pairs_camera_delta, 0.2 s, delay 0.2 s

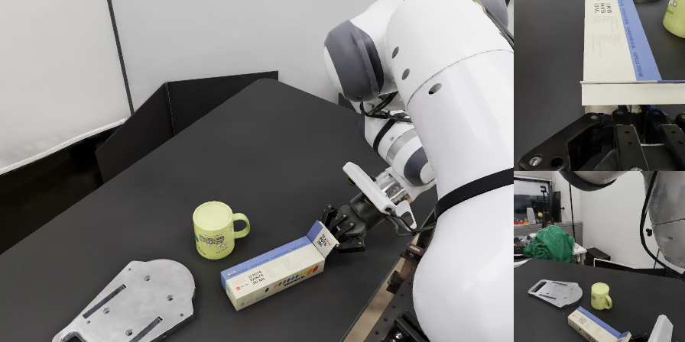R 130 167 1047, -78 62 6, -44 -62 66, 13. Camera 851, 0 -74 -67

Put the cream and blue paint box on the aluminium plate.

position x=+60 y=-43 z=-2 rotation rx=+4.5 ry=+6.3 rz=-10.3 grip=+1
